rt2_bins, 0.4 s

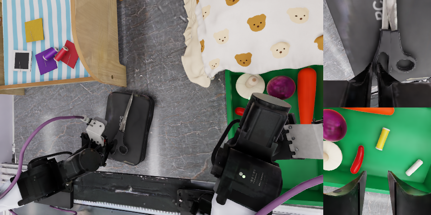R 236 -445 139, 10 -52 -85, -97 -25 3, 37. L 171 20 65, 39 -13 -91, -34 -94 -1, 7. Camera 301 -349 675, -1 29 -96, 1 -96 -29

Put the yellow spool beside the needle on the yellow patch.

0 127 112 110 130 125 91 145 128 129 128 129 128 128 255
